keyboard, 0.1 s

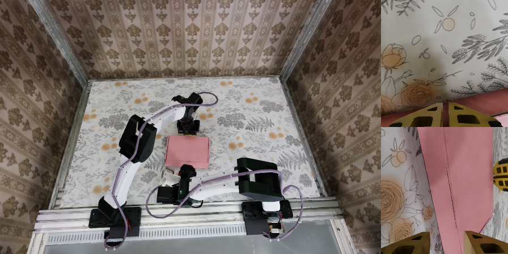R -7 873 311, 0 62 79, 19 -77 61, 24. L 19 904 506, 21 98 -2, 97 -21 -14, 0. Camera 935, 1 86 52, 100 -1 0

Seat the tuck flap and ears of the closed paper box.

R> f4 w2
